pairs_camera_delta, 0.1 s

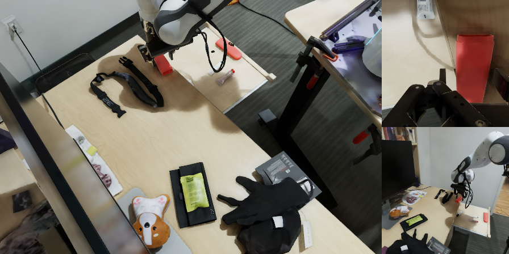R -100 -233 1028, 1 44 90, -90 40 -19, 62. Camera 832, 0 -45 -89

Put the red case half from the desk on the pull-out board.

position x=-2 y=+0 z=+3 rotation rx=-0.2 ry=+0.0 rz=+0.0 grip=+1
